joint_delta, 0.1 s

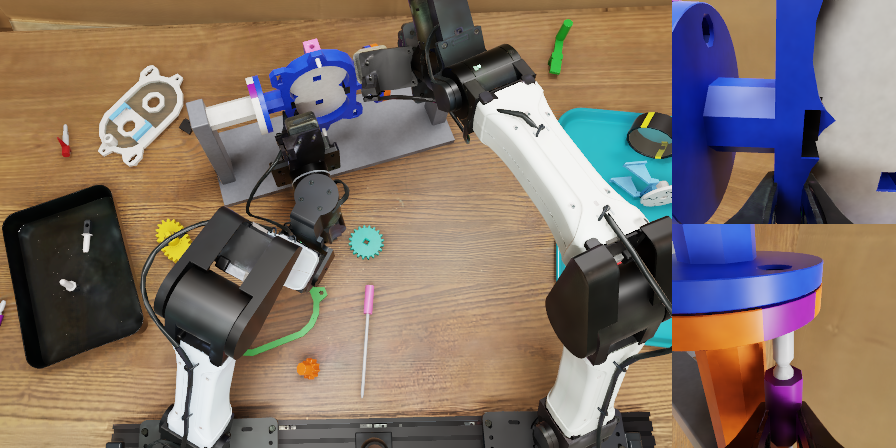R joints 22 115 105 -37 8 -84, 525 -66 230, 70 12 -70, 68 18 71, 14. L joints -30 121 45 78 -47 0, 463 119 157, 96 28 2, 28 -96 3, 13. Camera 30 42 908, 33 2 -94, -2 -100 -2

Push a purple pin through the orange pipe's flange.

R500499499499491499486 L500500500500500500487
